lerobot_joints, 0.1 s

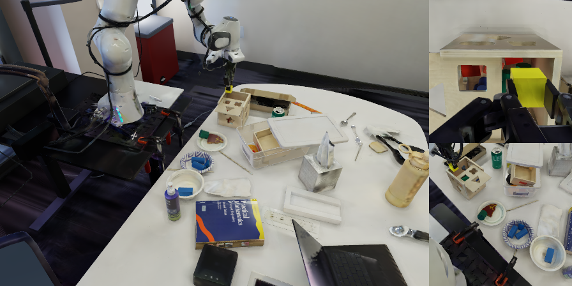R joints 48 26 -1 -131 -1 157 47, 361 388 186, 0 0 -100, 0 100 0, 30. Camera 733 -928 984, -25 72 -65, 95 33 0
{"j1.pos": 48.1, "j2.pos": 25.9, "j3.pos": -1.0, "j4.pos": -130.8, "j5.pos": -0.6, "j6.pos": 156.6, "j7.pos": 47.0, "grip.pos": 34}

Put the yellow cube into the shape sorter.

{"j1.pos": 47.9, "j2.pos": 26.3, "j3.pos": -1.0, "j4.pos": -130.8, "j5.pos": -0.5, "j6.pos": 157.0, "j7.pos": 46.8, "grip.pos": 0}
